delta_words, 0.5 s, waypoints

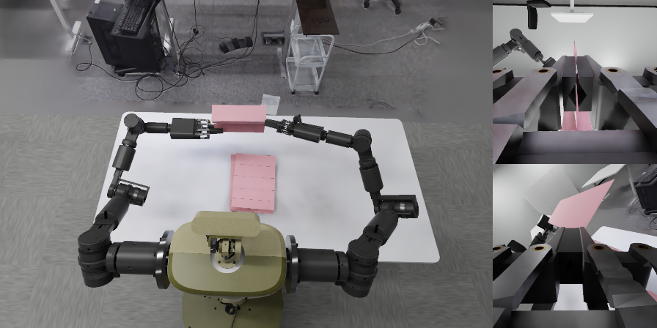R 105 913 654, -92 16 37, 39 59 71, 0. L -92 1028 699, 100 1 -1, 1 2 100, 1. Camera 1379, 2 89 46, 100 -2 0

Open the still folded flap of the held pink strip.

R left 1 down 4 near 2 tipaway 12 ccw 1 tipright 3 L right 3 up 3 near 4 cw 1 close 1
